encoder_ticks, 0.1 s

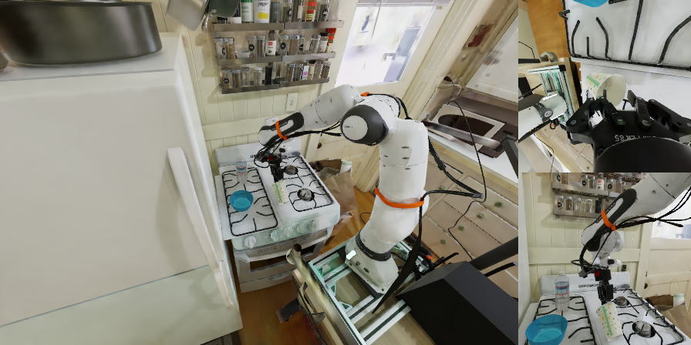R joints 13 23 1 -110 10 107 107, 477 166 78, -46 7 -89, 88 -12 -46, 51. Camera -121 582 799, 67 -33 -67, -44 -90 1
2199,2315,2062,800,2164,3263,3261,51

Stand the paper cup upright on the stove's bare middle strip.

2202,2305,2065,792,2161,3253,3263,15
